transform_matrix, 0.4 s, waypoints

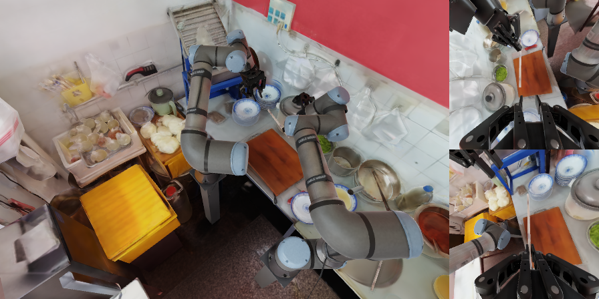R 333 91 367, -19 44 -88, 91 -27 -33, 8. L 324 286 437, 21 -35 -91, -92 25 -31, 32. Camera -339 -279 1207, 36 45 -82, 78 -63 0
right matrix: 0.378 0.906 -0.191 0.333 0.859 -0.266 0.436 0.091 0.344 -0.329 -0.879 0.367; gripper: 0.008
left matrix: -0.338 -0.916 0.214 0.324 -0.901 0.250 -0.354 0.286 0.271 -0.312 -0.910 0.437; gripper: 0.032

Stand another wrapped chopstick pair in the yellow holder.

right matrix: 0.357 0.910 -0.210 0.329 0.868 -0.241 0.434 0.106 0.344 -0.337 -0.876 0.367; gripper: 0.000
left matrix: -0.366 -0.907 0.209 0.341 -0.863 0.247 -0.441 0.248 0.349 -0.341 -0.873 0.421
